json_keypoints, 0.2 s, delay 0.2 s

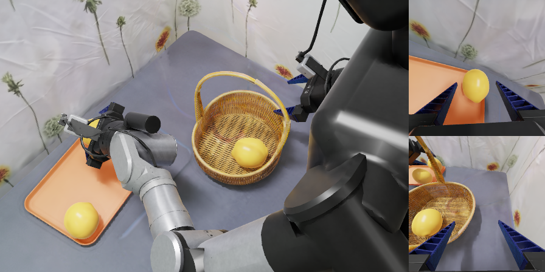R 238 -229 103, 80 10 -59, 13 -99 1, 103. L 593 111 76, 80 -15 -58, 15 -89 43, 95. Camera 42 450 968, 29 -45 -84, -84 -55 0
{"right": {"points": [142.0, -241.0, 174.4, 229.4, -167.9, 102.2, 246.1, -290.2, 104.0]}, "left": {"points": [497.6, 128.3, 145.6, 602.3, 59.7, 100.4, 584.7, 162.0, 50.8]}}

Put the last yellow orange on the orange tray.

{"left": {"points": [482.6, 155.4, 195.2, 565.8, 68.4, 137.9, 567.8, 176.3, 94.8]}}
